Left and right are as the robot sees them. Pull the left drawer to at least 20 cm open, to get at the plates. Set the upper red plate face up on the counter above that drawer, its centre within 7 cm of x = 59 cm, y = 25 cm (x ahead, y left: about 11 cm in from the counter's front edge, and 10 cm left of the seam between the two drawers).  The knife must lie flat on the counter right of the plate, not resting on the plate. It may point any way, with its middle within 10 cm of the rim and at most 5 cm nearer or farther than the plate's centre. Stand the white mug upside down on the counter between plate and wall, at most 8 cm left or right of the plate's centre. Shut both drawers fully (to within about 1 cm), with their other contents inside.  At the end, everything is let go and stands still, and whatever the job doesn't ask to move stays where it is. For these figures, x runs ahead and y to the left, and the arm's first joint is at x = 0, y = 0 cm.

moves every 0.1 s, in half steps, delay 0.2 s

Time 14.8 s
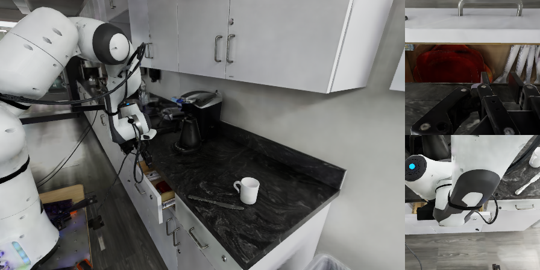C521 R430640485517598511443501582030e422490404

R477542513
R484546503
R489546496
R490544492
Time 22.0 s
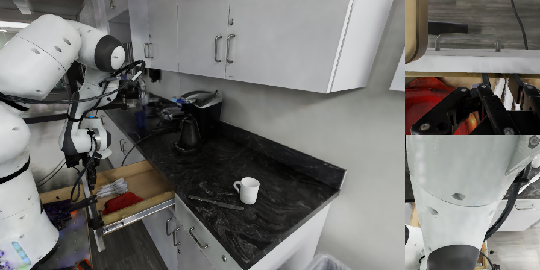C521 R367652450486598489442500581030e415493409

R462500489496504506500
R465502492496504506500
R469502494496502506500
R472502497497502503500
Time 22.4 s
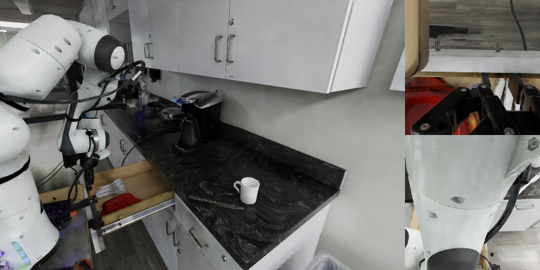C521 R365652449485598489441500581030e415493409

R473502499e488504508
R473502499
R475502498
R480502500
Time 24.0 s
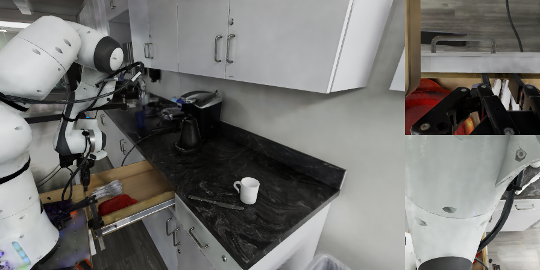C521 R360652447483598487442500582030e413494410

R503498503
R503498503
R503500501
hold
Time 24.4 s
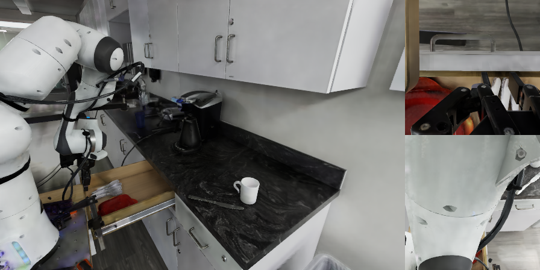C521 R361652448483598488442500582030e414494410

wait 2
R516500501
R528502503
R557504509498502501500
R578506513
R569506511
R570510510490508498500
R569512511483512497500
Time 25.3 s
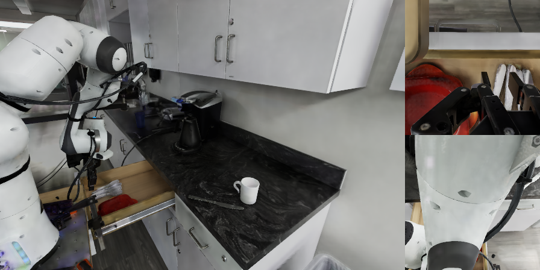C521 R368652450483598489443499582030e418494408

R560514517473520495500
R551516521467528495500
R541518523463532495500
R536520521460534494500
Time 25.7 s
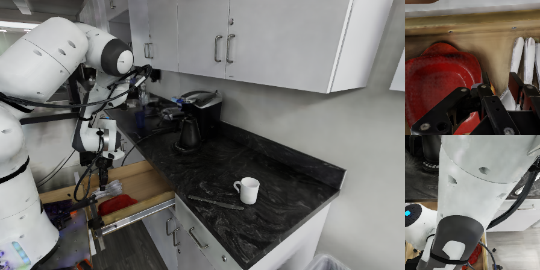C521 R381654452484597483449507586030e423496407

R534520522459534492500e498552529
R534522522459536488500e489556534
R535522524459536483500
R538524525458536480500
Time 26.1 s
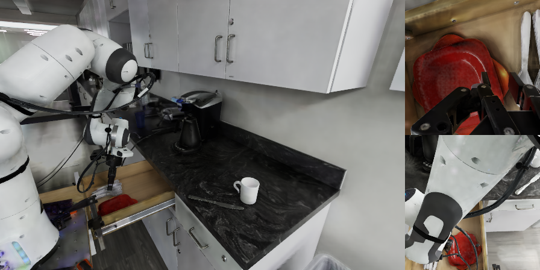C521 R388656454483593468464525590030e425501408

R538524525459536477500
R540526526458536475500
R538526526460534474500
R535524524462530475500
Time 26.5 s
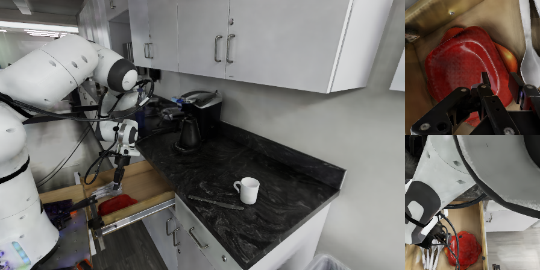C521 R395658456484587453481544588030e423509413

R528520523469526479500
R522518519474522481500
R518514516476520482500
R517512512479518483500
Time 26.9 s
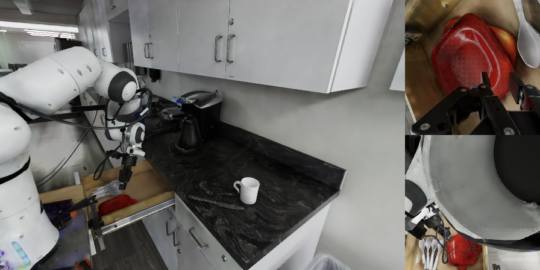C521 R401661459485580442496558581030e420518417

R513508509482516484500
R513508509482514484500
R513506509482514484500
R512504508484514485500
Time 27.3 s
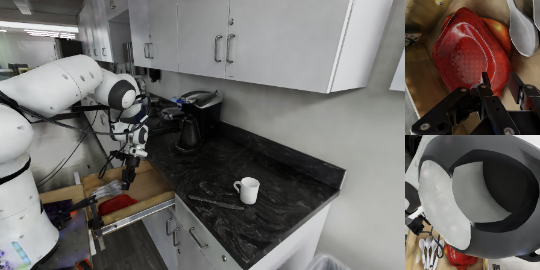C521 R403662460485576437504564577030e418524419

R507504506488510488500
R502502504491508491500
R500500500491506491500
R500498500492506493500
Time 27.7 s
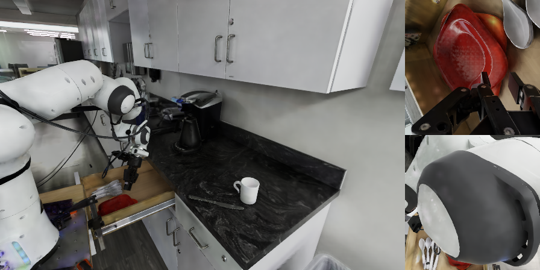C521 R405663461486574434509568573030e416529421

R499496498494506492500
R498498501495506494500
R499498498496504495500
hold
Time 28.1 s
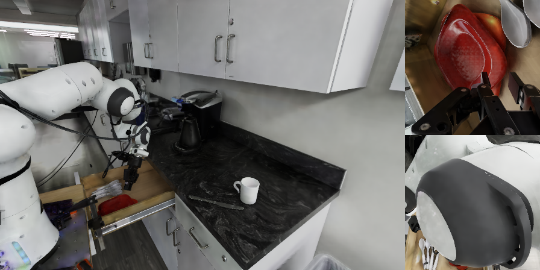C521 R405663462486572432512569571030e415531421

hold
hold
hold
hold
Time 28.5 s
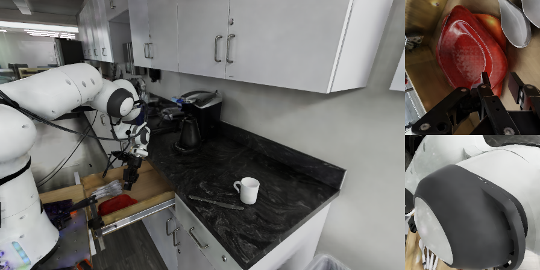C521 R405663462487571431514570570030e414532421

hold
R498508496
R499516494
R499524492
R500530491
R500530496
R501528502
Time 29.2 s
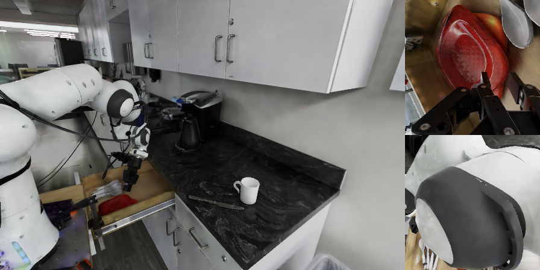C521 R405664460487571431514571569030e415533421

R501522506
R501516508506498499500
R502512510506498499500
R502510510506498499500
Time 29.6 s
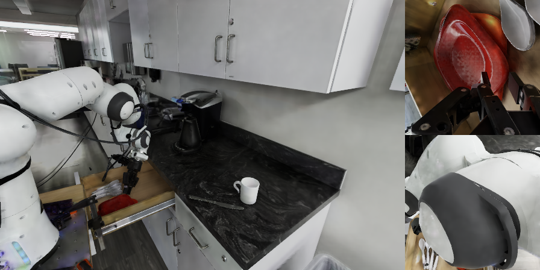C521 R405667459486570430514571568030e415535421

R501510502506498499500
R498510495506498499500
R495508485
R495506474
